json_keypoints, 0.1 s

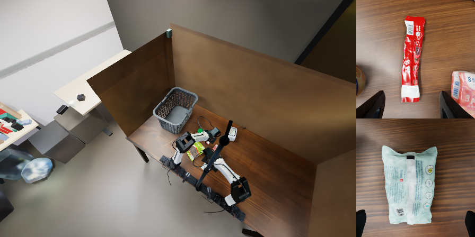R 183 -5 95, 21 -3 -98, -12 -99 0, 104. L 403 105 91, 46 -3 -89, -15 -99 -4, 54. Camera -250 27 1274, 46 33 -82, 58 -82 0
{"right": {"points": [157.7, -1.1, 212.4, 190.2, 56.8, 94.9, 175.4, -66.1, 95.3]}, "left": {"points": [346.9, 109.3, 197.4, 396.9, 68.6, 89.7, 408.3, 141.7, 92.8]}}

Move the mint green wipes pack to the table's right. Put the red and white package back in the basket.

{"right": {"points": [157.6, -1.0, 212.5, 190.2, 56.9, 95.0, 175.4, -66.0, 95.6]}, "left": {"points": [350.4, 111.0, 188.5, 400.0, 69.9, 80.8, 411.7, 142.4, 83.6]}}
